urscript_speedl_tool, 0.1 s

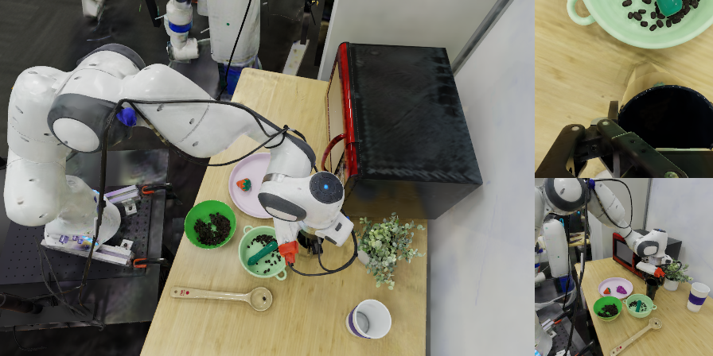R 121 952 297, 0 100 0, -16 0 99, 76. Camera 1056, 0 89 46, 100 -1 0

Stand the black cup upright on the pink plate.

speedl(in_tool([0.012, 0.049, -0.111, 0.00, 0.00, 0.00]), a=5)
rq_move(150)
